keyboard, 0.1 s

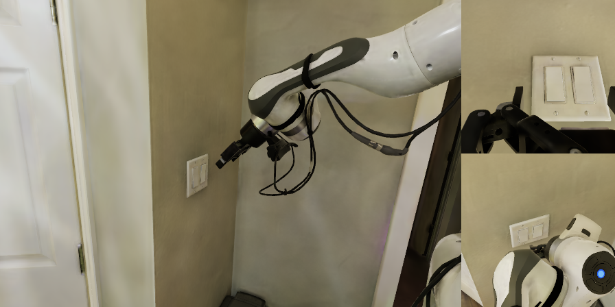R -10 221 769, -60 74 30, -44 0 -90, 87. Camera 605, 1 24 97, 100 -4 0

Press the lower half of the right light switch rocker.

-
